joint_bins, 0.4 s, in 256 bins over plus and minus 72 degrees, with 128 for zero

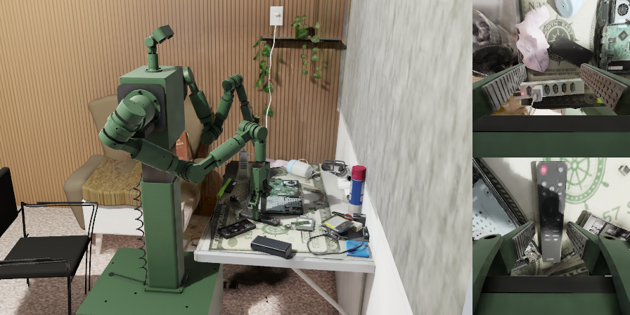R joints 142 -119 59 55 10 -112 -110, 443 -130 30, 0 1 -100, -43 -90 -1, 56. L joints -110 -87 109 -139 -6 140 -24, 393 431 145, 29 -1 -96, 0 -100 1, 85. Camera 516 -1776 874, -10 93 -34, 99 10 0

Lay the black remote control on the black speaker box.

127 130 124 127 131 130 129 146 128 128 128 128 128 128 128 255
